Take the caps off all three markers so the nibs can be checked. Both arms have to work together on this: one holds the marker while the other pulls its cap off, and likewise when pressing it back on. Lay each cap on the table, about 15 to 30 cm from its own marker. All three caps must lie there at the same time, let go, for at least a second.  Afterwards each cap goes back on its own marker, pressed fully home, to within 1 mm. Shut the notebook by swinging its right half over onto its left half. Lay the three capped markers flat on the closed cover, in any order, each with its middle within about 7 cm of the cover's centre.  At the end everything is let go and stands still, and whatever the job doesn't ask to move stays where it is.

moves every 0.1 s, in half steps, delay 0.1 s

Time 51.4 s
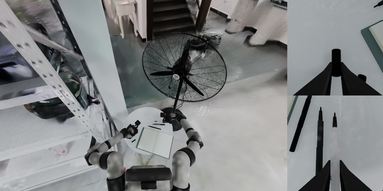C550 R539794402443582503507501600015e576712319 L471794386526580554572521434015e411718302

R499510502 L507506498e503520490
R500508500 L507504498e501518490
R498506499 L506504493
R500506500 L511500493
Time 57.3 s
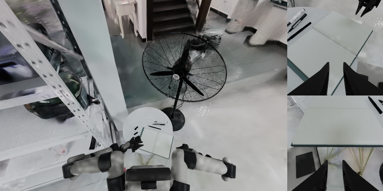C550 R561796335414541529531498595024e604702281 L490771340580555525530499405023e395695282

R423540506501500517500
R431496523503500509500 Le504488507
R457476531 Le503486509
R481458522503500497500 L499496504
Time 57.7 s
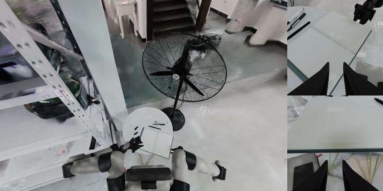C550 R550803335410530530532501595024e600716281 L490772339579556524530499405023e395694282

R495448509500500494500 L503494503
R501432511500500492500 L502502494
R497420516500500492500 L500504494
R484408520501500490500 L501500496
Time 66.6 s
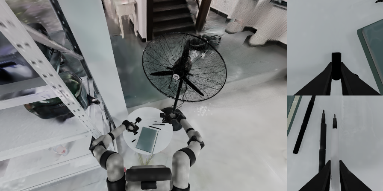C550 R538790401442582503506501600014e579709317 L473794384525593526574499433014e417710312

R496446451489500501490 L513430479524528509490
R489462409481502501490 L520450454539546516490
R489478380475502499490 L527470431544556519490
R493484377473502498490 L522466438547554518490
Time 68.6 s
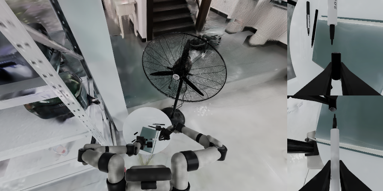C550 R524777350441576473506537593014e596689301 L494779352540574554496560420014e407699301

L502488509
L502490507
L501494504
hold
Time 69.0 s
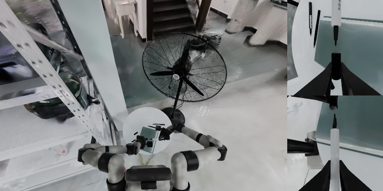C550 R524777350441576473506537593014e596689301 L494778353541573554496561421014e407699302

hold
hold
L504502501
L506502502501500502490
L508502500
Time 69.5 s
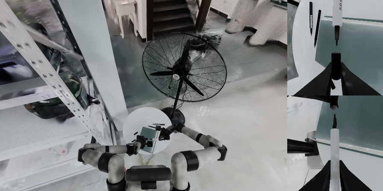C550 R524777350441576473506537593015e596689301 L494777353540573555496561421014e407699302

L509502498
L509504498
L509504497
L514502496
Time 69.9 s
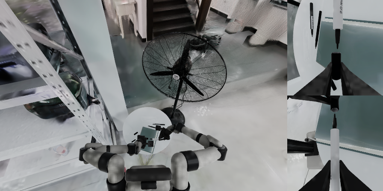C550 R524777350441576473506537593015e596689301 L496777353539573555495562422014e409701303

L516502496e502520499
L521502498e506526502
L526502497
L530502496
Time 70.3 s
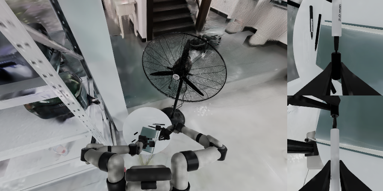C550 R524777350441576474506537593015e596689301 L499777353539573555495562422014e410704304

L532502497
R499500502 L532502497
R496500501 L532500497
R485500502 L530500498
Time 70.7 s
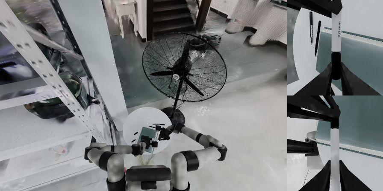C550 R524777350441576473506537593014e596689302 L504778353539574555495562422014e413708306

R475500501 L532498497
R466496501 L533496495
R463494499 L542492493499504496490e515526505
R461492499501496504490 L547490491498506493490e514526502
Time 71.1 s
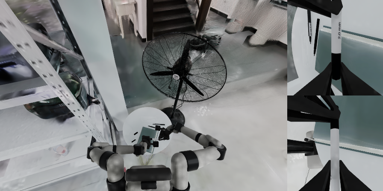C550 R524778351443578474509537592014e595690302 L504780354534575556494562421014e415710307

R459490498500496506490 L548488487499506489490
R459488496502494509490 L548484487499508489490
R459486496502494509490 L548482485500508487490
R474484495502494509490 L535480487500508487490
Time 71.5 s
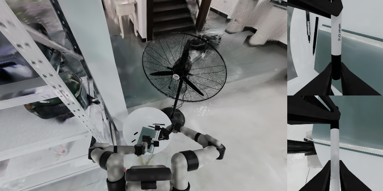C550 R524779351444578474510538592014e595690303 L504780354533576556495561421014e416712307

R485486494502494509490 L520480487500508487490
R500486494503494509490 L508480488500508487490
R514488496502496507490 L494486492500508492490
R518492497 L489492495501504496490
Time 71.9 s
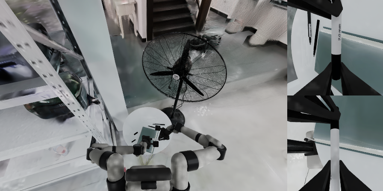C550 R524777351442577474507537593014e595690302 L505779353538574555495561421014e414711306

R517496499 L484496499
R513500500 L485500500
R512500501 L487504502
R512500501 L488504505
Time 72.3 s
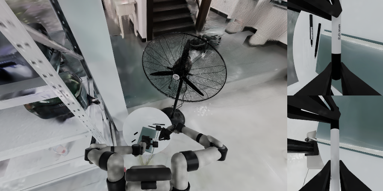C550 R525776350440576473505537593014e596689301 L505777352541573554495561421014e412709305

R512500501 L489504503
R512502501 L489502503
R512502501 L489502503
R510502503 L491502503
R510502503 L491502502
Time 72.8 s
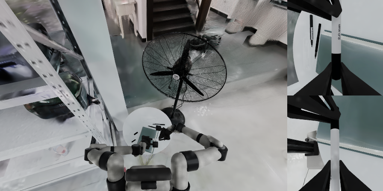C550 R525776350440575473505537593014e596689301 L505777352541573554495561421014e412709305

R510502503 L491502503
R510502503 L493502504
R510504503 L493502504
R510504501 L491502503
R510502503 L493502504
R510502503 L493502504
R508504502 L493504502
R508504500 L493504502
R508504500 L493502504500498500515
R510502503 L493502504500498500515
R508502502 L491504502499498502513
R492498500 L504500499
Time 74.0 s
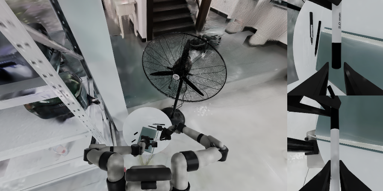C550 R528777350441577474507537593014e596688300 L503777353540573555495562421026e411708304

R484496497 L509498497
R488496499 L507500496
R492498500 L507498498
R496498501 L493496496
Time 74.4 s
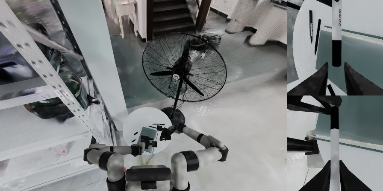C550 R527777350441576474507537593014e596688300 L503777353539574555495562421027e411707303

R496498501 L478494496
L444492498497498497500
L419488499493494496500
R504502499504500501490 L410504523476474491500
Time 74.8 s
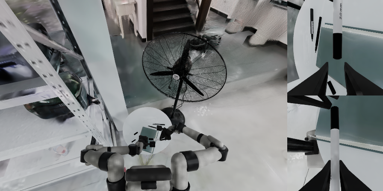C550 R527777350441576473506537593014e596688300 L497776352541573554496561421027e408705301

R511504497506500500490 L421518548459458484500
R473510498519500499490 L442528554453454476500
R436520498530502496490 L444540542449454476500
R399520489536498498490 L444540540450456479500
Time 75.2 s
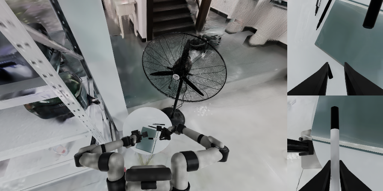C550 R524777351442579482507527596014e597689300 L483778363537581545526537411027e403702297

R390520491540498499490 L452532542456458481500
R418528497532500499490 L470528531466468482500
R439536495519500499490 L479526521471476485500
R471538498511500497490 L489530509480486490500
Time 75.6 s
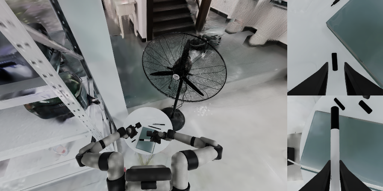C550 R505781350442581501506503600014e593696304 L473783372537587532553508416027e404706299

R488538499 L494532505489492495500
R500532500 L503528497495496496500
R502526501 L506522495
R502518499 L506512500
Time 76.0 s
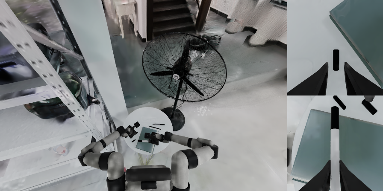C550 R502787350443582503506500600014e591701305 L471789372537589527558501418027e405709300

R500514500 L506510502
R500512500 L501508502
R502510501 L502508501
R502506499 L502504501
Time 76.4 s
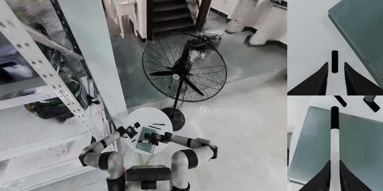C550 R502789350443582503506500600014e591702306 L471791372538589527558500419027e406710300

R502506501 L502504501
R502504501
R502504501
R502504501
R502504499
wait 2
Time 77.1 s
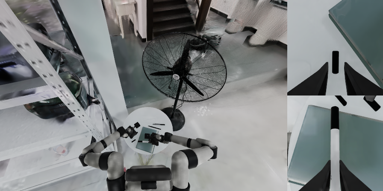C550 R502790350443582504506500600014e591703306 L471791373538588527558500419027e406710300

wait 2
R502500501500500500514
R500500500500500500512
R500500500500500500510
hold
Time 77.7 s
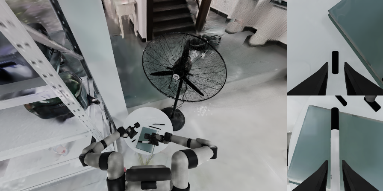C550 R502790350443582504506500600024e591703306 L471791373538588527558500419027e406711300

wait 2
R500498500
R500496500
R500490500
R499486502
R500480500
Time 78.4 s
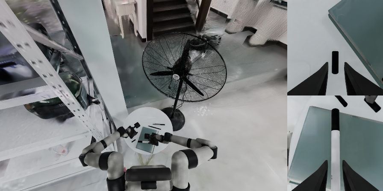C550 R501789349442582504506500600025e591702305 L471791373538588527558500419027e406711300

R504472501
R507454511
R515440521
R544462563
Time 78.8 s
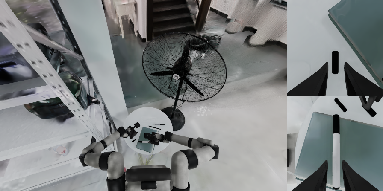C550 R502783350442581503506500600025e592699305 L471791373538588527558500419027e406711300

R568488601
R585508621
R579506615
R567502613
